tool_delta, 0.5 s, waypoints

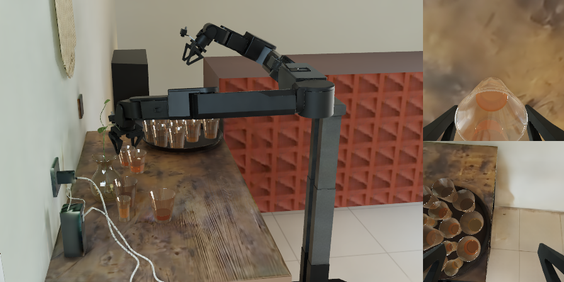R -111 428 2229, -62 77 -15, -23 0 97, 98. L -320 667 1743, -12 98 14, 72 -1 69, 69. Camera 737, 0 34 94, 100 0 0

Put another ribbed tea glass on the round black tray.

R500500500500500500501 L510504477500500500492
